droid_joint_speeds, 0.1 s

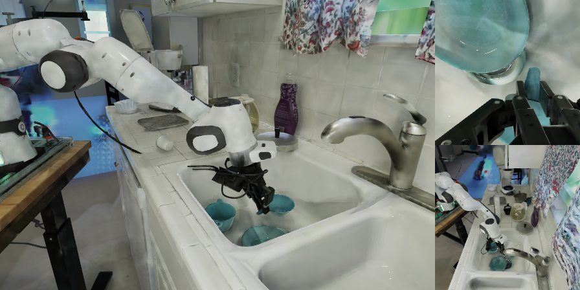R joints -16 80 7 -50 -3 149 -46, 826 -171 -113, 34 0 -94, -52 84 -18, 20. Camera 675 -878 367, 2 93 -36, 100 -2 0

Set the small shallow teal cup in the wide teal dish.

[-0.01, -0.03, 0.01, -0.04, -0.02, 0.03, 0.01, 1.00]
